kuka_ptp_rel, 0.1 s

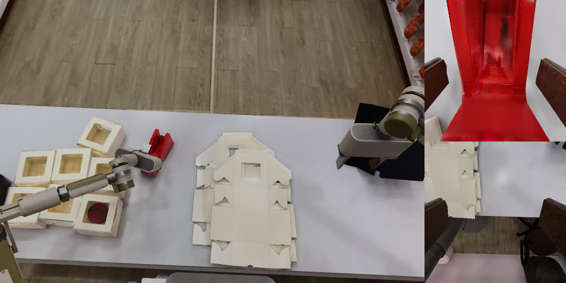R joints 25 38 -105 -68 -105 -126, 422 -367 431, -2 1 -100, 3 -100 -1, 84. L joints 31 49 -95 -41 51 -50, 582 267 56, 47 -16 -87, -32 -95 0, 83. Camera 17 19 1284, 47 1 -88, 5 -100 2

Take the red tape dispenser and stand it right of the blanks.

L: PTP_REL {A1 0.37, A2 0.30, A3 0.58, A4 0.29, A5 -0.34, A6 0.03}
